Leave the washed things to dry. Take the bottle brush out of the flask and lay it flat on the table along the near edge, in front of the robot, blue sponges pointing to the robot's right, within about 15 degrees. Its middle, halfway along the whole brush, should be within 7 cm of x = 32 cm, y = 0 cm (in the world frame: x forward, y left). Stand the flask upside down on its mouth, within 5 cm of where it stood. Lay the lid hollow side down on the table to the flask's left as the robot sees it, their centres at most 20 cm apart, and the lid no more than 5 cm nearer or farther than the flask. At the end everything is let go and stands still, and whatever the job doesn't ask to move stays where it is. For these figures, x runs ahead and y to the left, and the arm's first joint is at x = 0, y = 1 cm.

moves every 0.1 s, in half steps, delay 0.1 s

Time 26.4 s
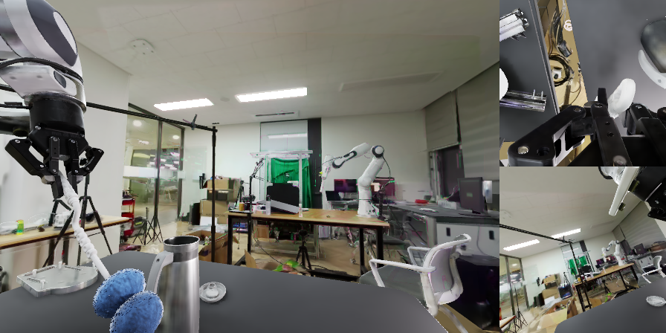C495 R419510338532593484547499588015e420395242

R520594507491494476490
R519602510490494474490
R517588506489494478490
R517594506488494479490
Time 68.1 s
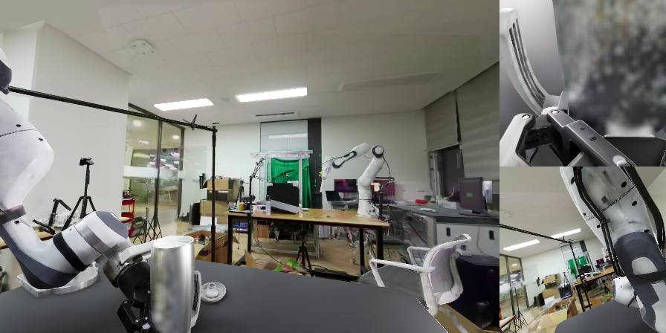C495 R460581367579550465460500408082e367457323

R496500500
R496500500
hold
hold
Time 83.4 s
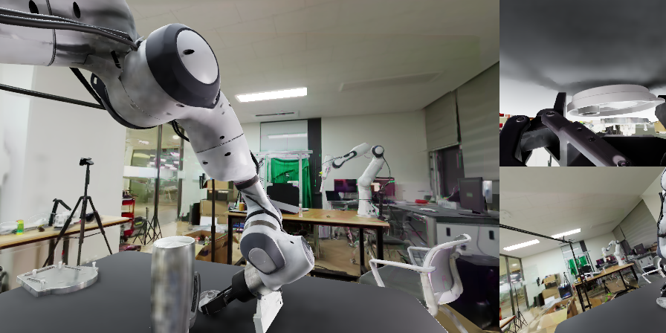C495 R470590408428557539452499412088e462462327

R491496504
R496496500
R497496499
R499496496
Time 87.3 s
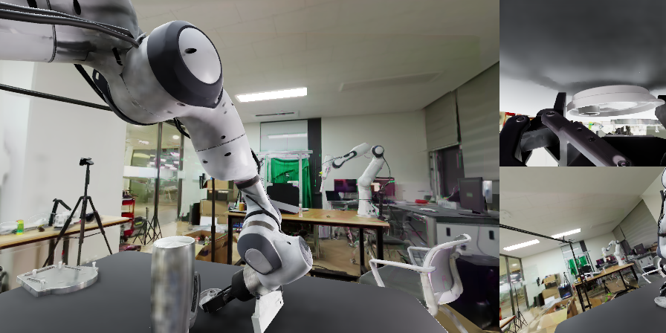C495 R472590410431557544446501416088e464461325

R501496504
R500498504
hold
hold
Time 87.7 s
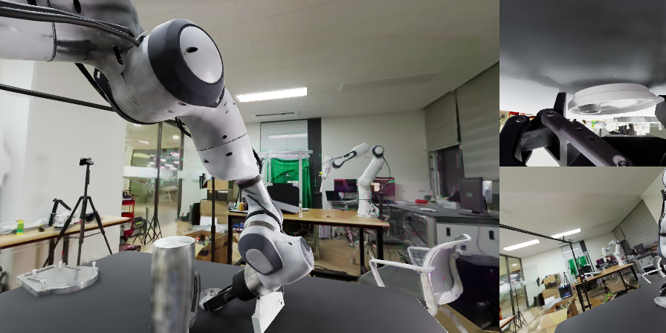C495 R472590410431557545445500416088e464461325

hold
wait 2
R497500503500506500500
R491500506500512500500
R491502504499510498500
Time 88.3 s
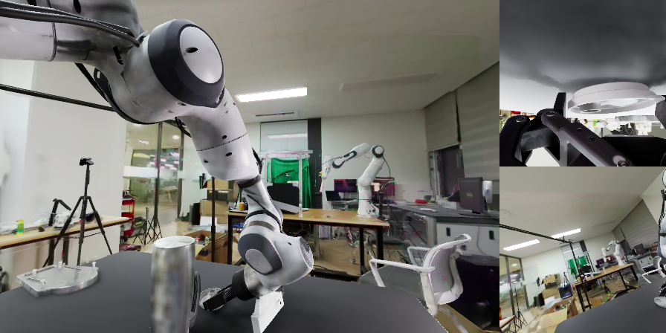C495 R472589411432556547442499418088e464460325

R490502497499506498500
R494500496
R496500495
R498500494
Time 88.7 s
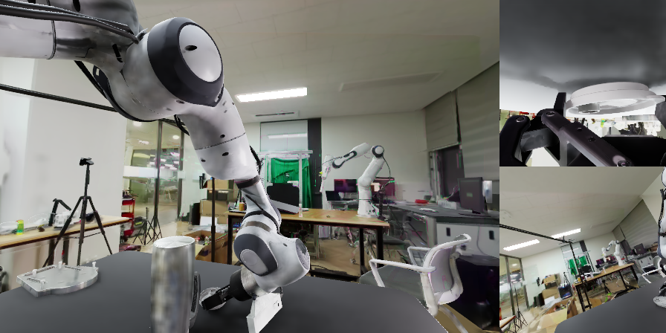C495 R471589412433556549441499419088e464460325

R498500494
R499500496501500497482
R497500497501498497482
R497500499501498497485
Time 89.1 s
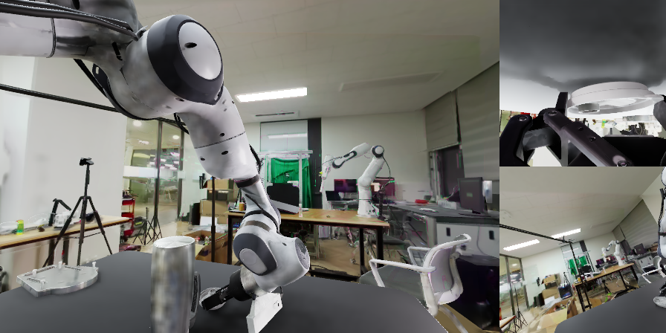C495 R471589411433557549441499420085e464459325

R498500501501498497485
R498502501500500500485
hold
hold
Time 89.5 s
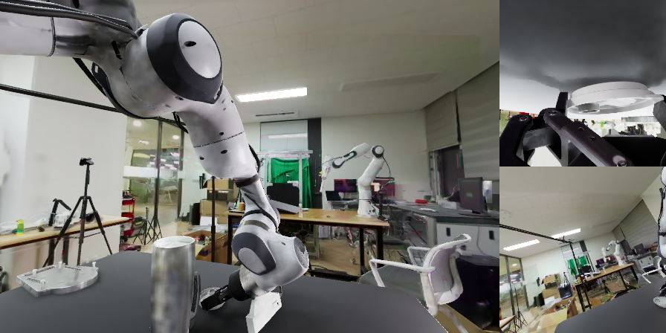C495 R471589411434557549441500419085e463458325

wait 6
R514458514490500487490
R526416528481500473490
R521416526482500475490
R506430515485498482490
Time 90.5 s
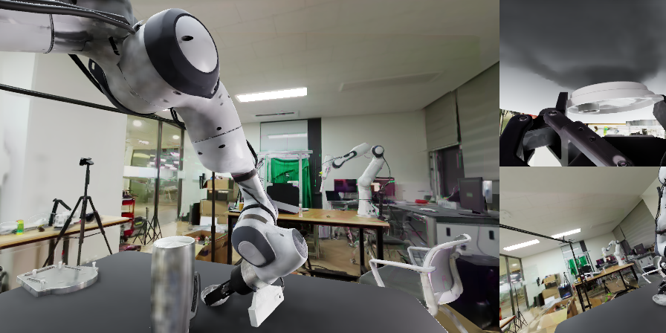C495 R475583415439563547440502420085e461454326

R497462497488496492490
R496494480490498497490
R501510476491498499490
R503510480494498500490
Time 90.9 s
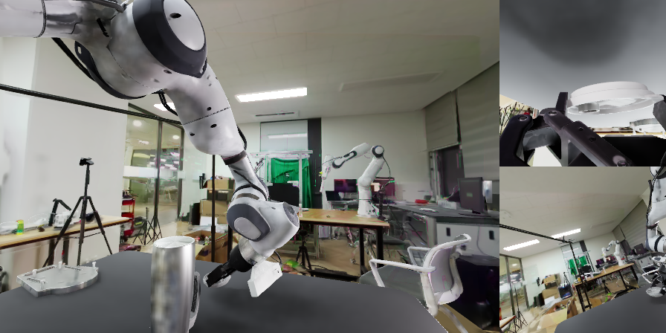C495 R474579415441567545441501420085e456448327

R503504490
R503498501
R502494506
R501494508
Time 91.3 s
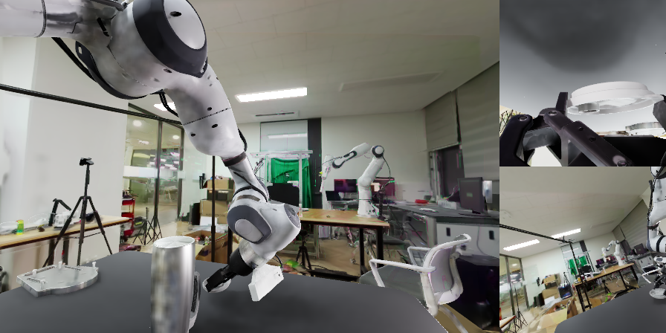C495 R474580414441568543441500419085e457448326

R501494508
R501494508
R500496506
R501498504
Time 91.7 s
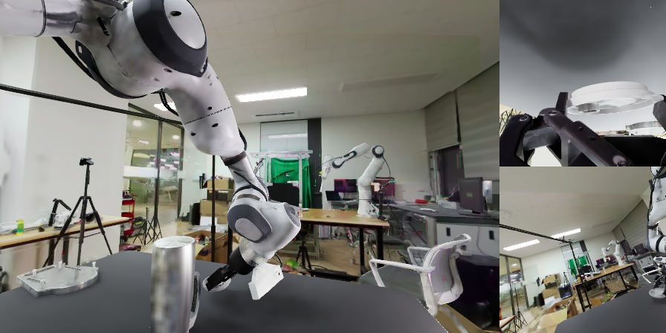C495 R474579414441568543441500419085e457448326

hold
hold
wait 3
R508458486495498487490
R518414474490494474490
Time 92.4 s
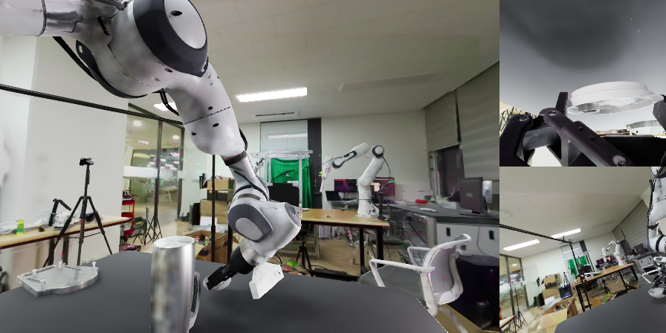C495 R474578415441568543441500419085e456445326

R525372460485494463490
R525342447483494455490
R517332440482494453490
R512334431484494453490
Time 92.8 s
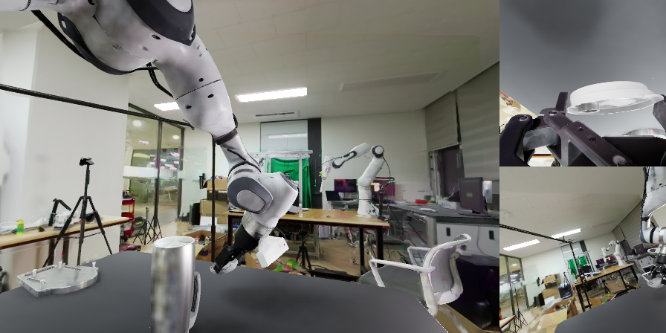C495 R481560412453581535446505416085e448432322

R506344427484496453490
R503356426484496455490
R489372429484496455490
R476384434484494455490
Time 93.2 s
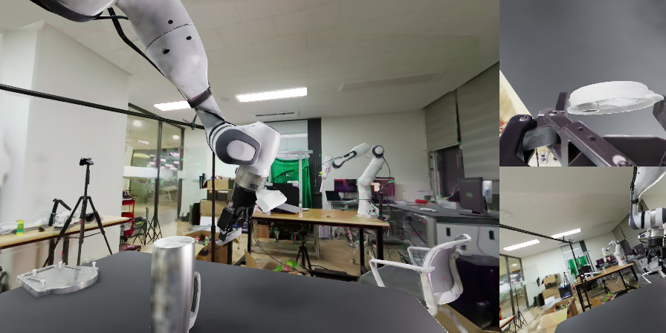C495 R485535404476594525453511413085e434413311

R456404442484494455490
R440418450486494454490
R421438458487494456490
R408452463490494457490
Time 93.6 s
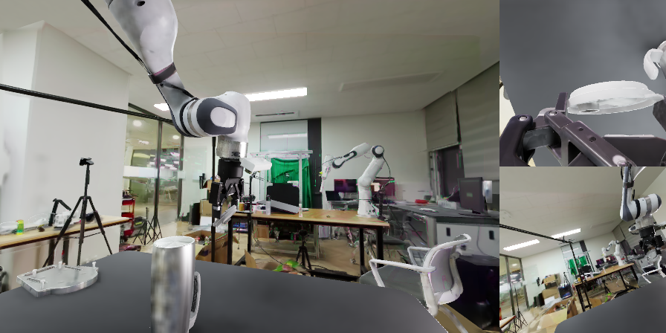C495 R479523400497599515459513410085e426405302

R426470469493496471490
R423484472496496474490
R424492476494496472490
R421496479493496471490
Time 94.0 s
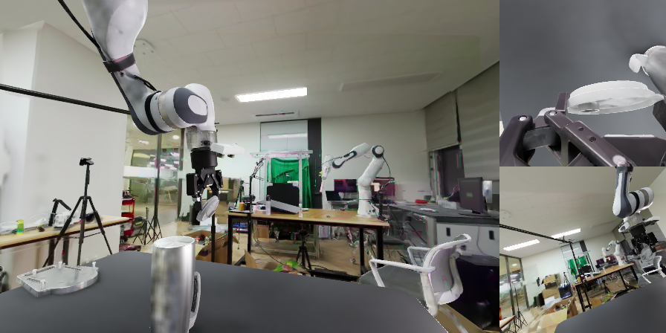C495 R466520397517598509465514407085e419400295

R408504484493496471490
R404510484493496471490
R411512481491496471490
R417522474488496470490
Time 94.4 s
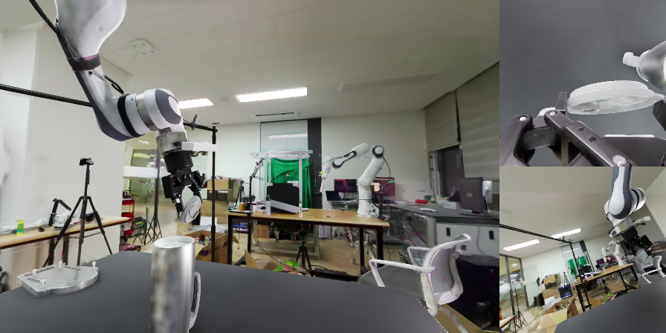C495 R454522398532595507471516406085e415400294

R421530475487496466490
R437530477488498470490
R443548479487498466490
R450560481483496462490
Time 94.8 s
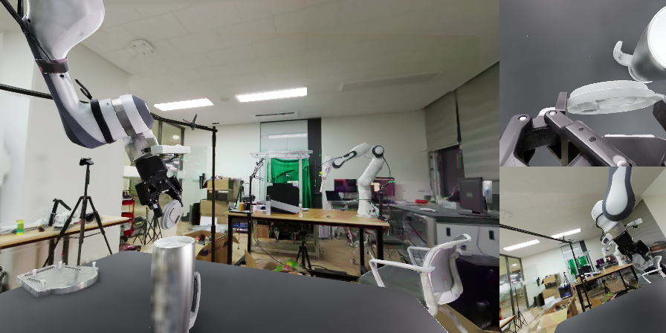C495 R441527394548588503477516404085e408401296

R464554484485498467490
R470564488486496465490
R476570492485496461490
R483564494487498462490e420560559
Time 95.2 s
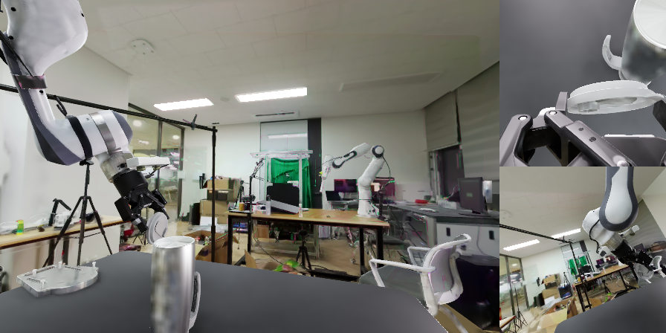C495 R436535391560580499482513402085e401406302

R487574494487498462490
R494580496487496462490
R502582495487496460490
R506586493488496459490
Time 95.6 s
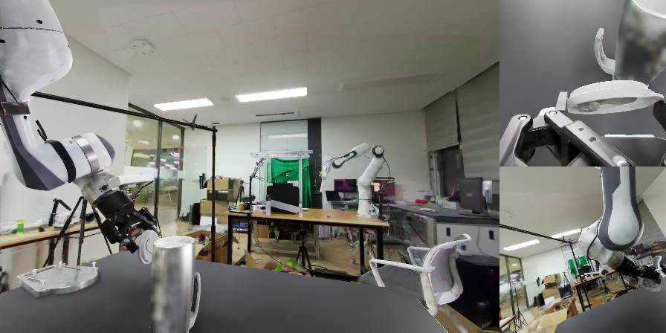C495 R433549388573568496487508401085e389416311

R506588493488496458490
R504590494488496458490
R504562500492496469490
R503564503492496469490
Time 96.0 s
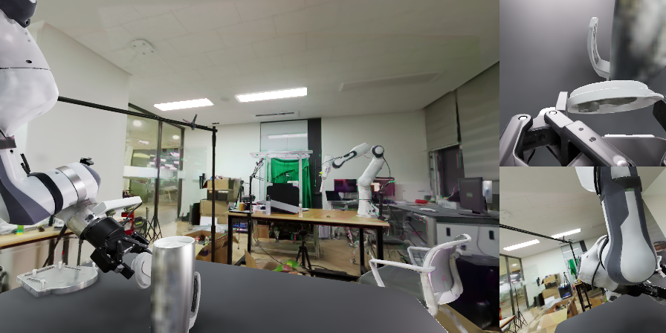C495 R432561385583556495490505401085e381428317

R504564500491496467490
R503572497490496463490
R500584496491496467490
R497590499493496471490
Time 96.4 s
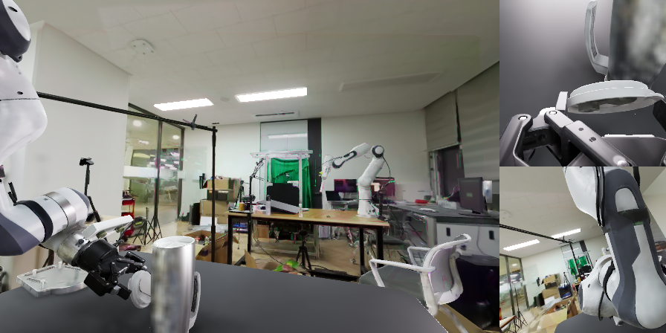C495 R432573383590544495494501400085e373443322

R500564504496498478490
R495546508499500486490
R487534510502502493490
R477528507501504497490
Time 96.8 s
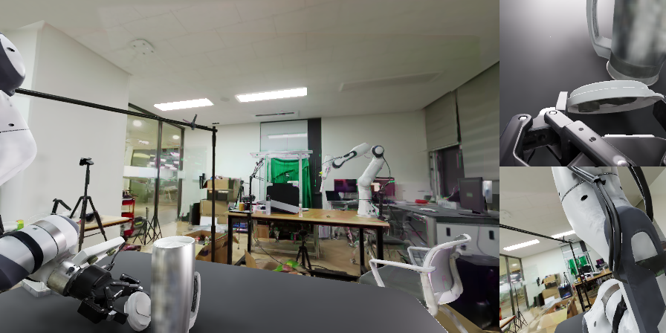C495 R432581384593538496496500400085e370452324

R470534505501504504490
R473534502500506504490
R471542498501506508490
R471548496500506511490
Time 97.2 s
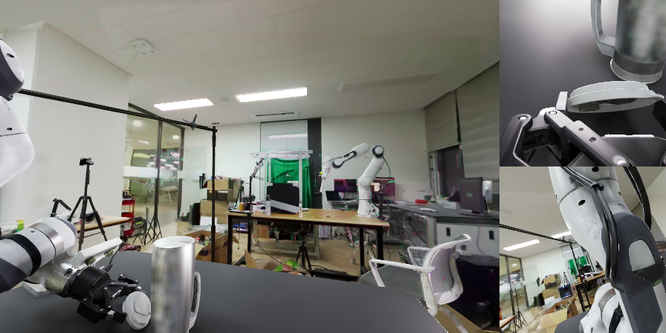C495 R430581385593537497496500400085e369454324

R470554495499506513490
R472554494499504513490
R470560495500504515490
R470564495500504517490
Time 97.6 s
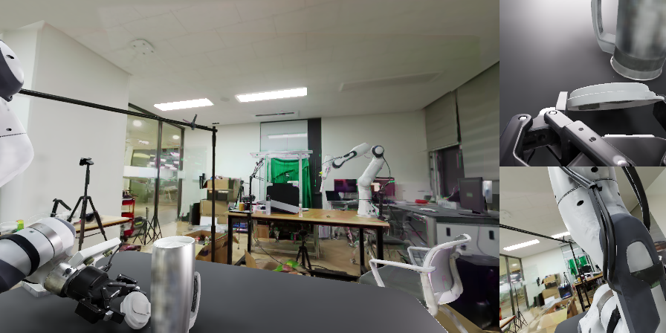C495 R429582385593538497496501400085e369454325

R470568495499506520490
R470572495500506522490
R472572494499506520490
R476570494499504520490
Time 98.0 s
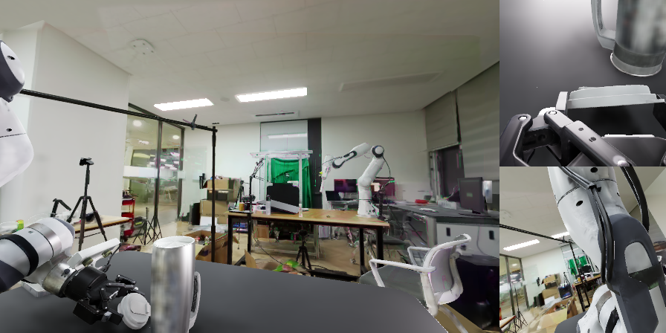C495 R428583385592539496496501400085e370455325

R478566494500504517490
R481564495500504517490
R483562494500504515490
R484560493500504515490
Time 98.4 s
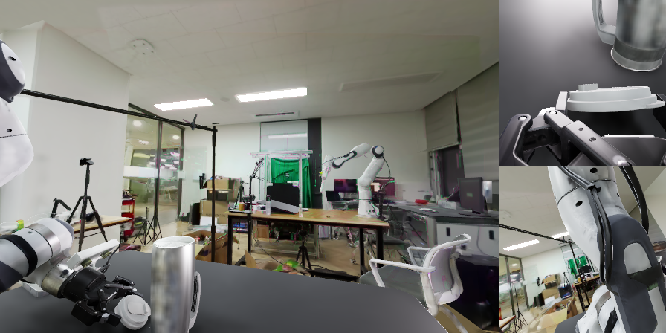C495 R427584385592540497496501400085e370455325

R486560492500504515490
R489558494500506515490
R491556493499506513490
R491554493499506513490
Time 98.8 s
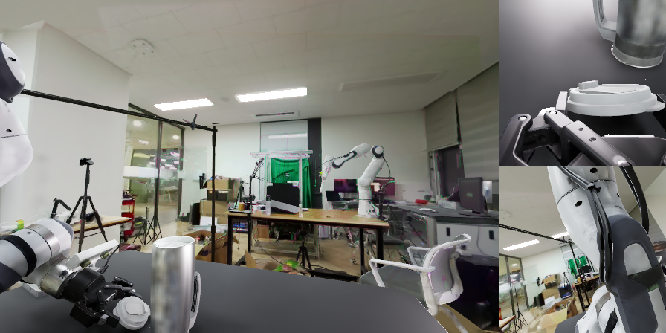C495 R426584385591541497496501400085e370455325

R493552492499506513490
R493552492498506511490
R494552491498506511490
R494550491498504511490
R494550491498504511490
R494550491498504511490
R487548494498504511490
R481546495500504511490
R475544497500504511490
R471542496500506511490
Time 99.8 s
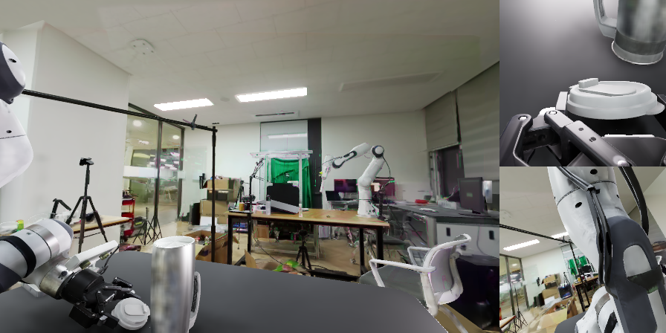C495 R425585386591542497496501400085e370455325

R471540496500506511490
R469538497499506509514
R468534495499504509500
R472532494498504507500
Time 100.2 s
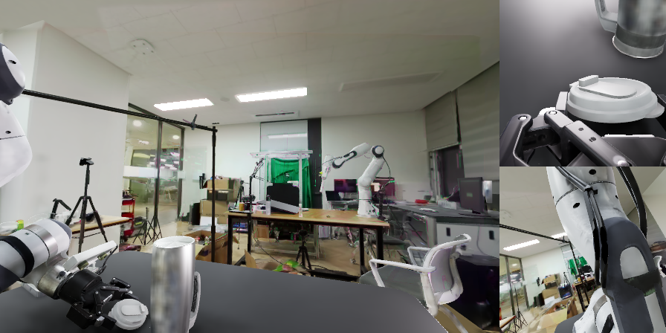C495 R422586386590544497496501400088e369456325

R478528494498504505500
R491520493498506505500
R498516494499506503500
R500514494499506503500
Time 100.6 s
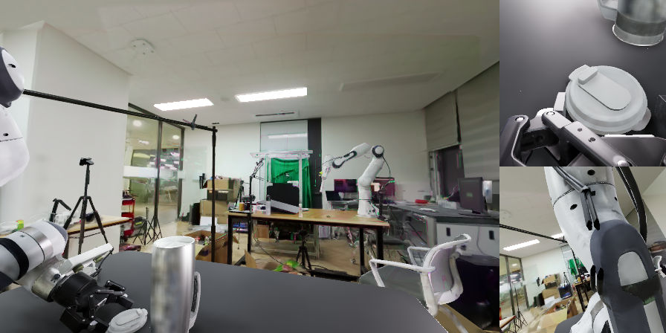C495 R420588386589545497496501400088e369457325

R500512496499506503500
R501510497
R502506499
hold
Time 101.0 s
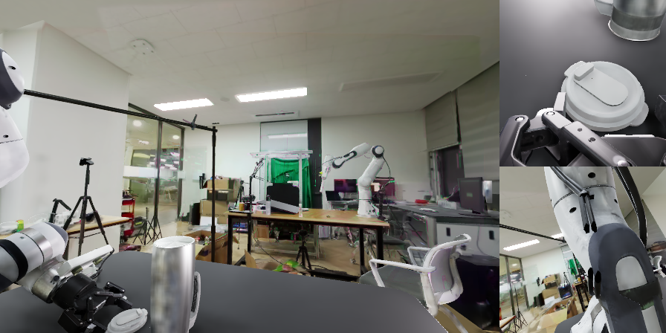C495 R420590385589546495494501400088e369458325

hold
hold
hold
hold
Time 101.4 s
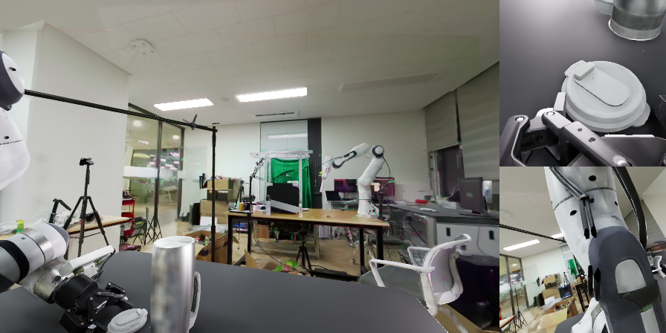C495 R420590385589546495494500400088e369458325

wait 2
R487486501
R475472503
R458438502
R446406500
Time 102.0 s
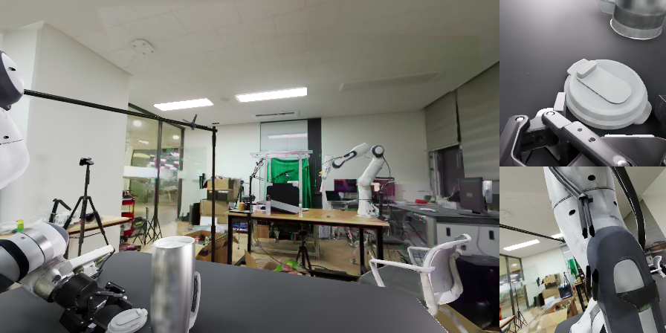C495 R417588387588547496495501400088e368456324

R436372495
R434352489
R454382481
R479420474
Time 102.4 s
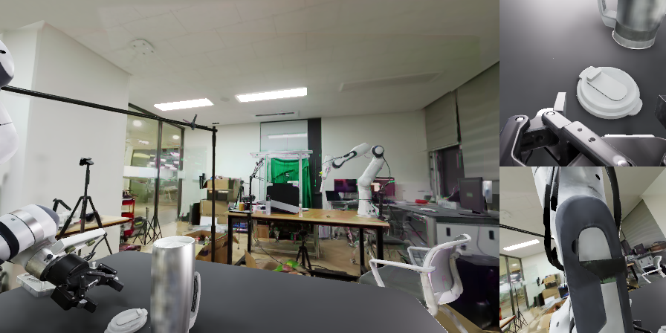C495 R407573390588547497495502400088e367449321

R501456470
R511478468497504497500
R509486475
R501490487
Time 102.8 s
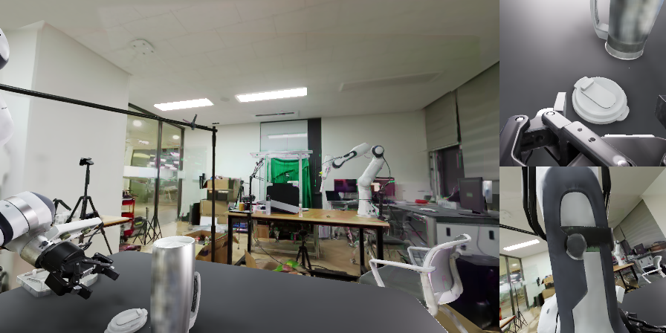C495 R408570386589546495494500400088e367444319

R494490496
R492492501
R493496503
R497500503
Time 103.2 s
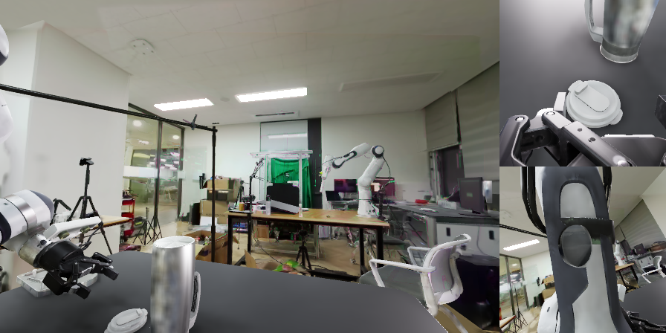C495 R407568386588546494494500400088e368443318

hold
R503502503
R503502503
R501502504
R501502504
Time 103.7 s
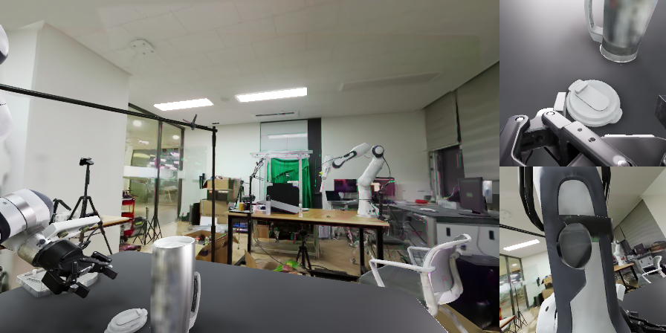C495 R407568386589546494494500400088e368443318

R501502504
R501502504
R501502504
R501502504
R501502504
R501502504
R501502504
R501502504
R501502504
R501502504
R501504502
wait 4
R497500503
R497500503
hold
hold
hold
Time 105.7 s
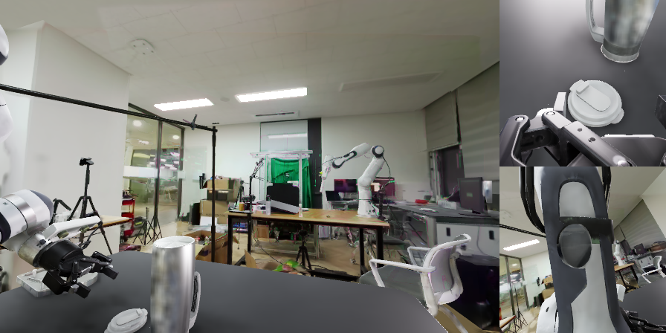C495 R407568386589546495494501400088e368443318

done
